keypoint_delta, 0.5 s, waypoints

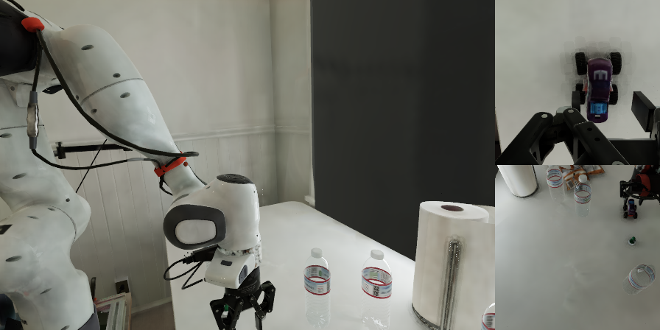R -31 452 444, 0 100 0, 92 0 40, 56. Camera 521, -1 19 98, 100 6 0

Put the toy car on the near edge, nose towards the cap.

R497422498506500504498498500
